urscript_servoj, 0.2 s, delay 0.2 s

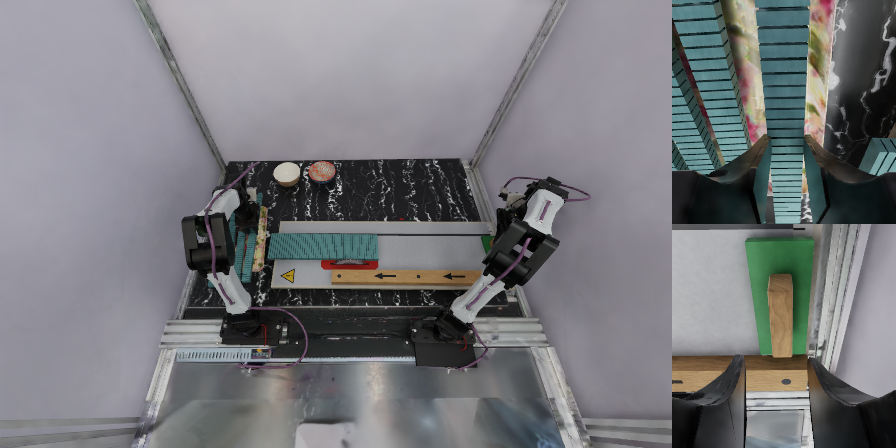R joints -39 106 92 -69 -6 -39, 270 -524 135, 17 0 -99, 2 -100 0, 47. L joints 8 103 73 -46 1 4, 340 357 67, 24 1 -97, 7 -100 1, 26. Camera -219 7 979, 54 3 -84, 3 -100 -2
servoj([-0.6804, 1.8579, 1.6111, -1.2067, -0.1076, -0.6830]) # right
rq_move(136) # right
servoj([0.1397, 1.7962, 1.2682, -0.8088, 0.0258, 0.0730]) # left
rq_move(188) # left

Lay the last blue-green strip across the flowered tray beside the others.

rq_move(134) # right
servoj([0.1662, 1.8027, 1.2544, -0.7512, 0.0155, 0.0799]) # left
rq_move(224) # left
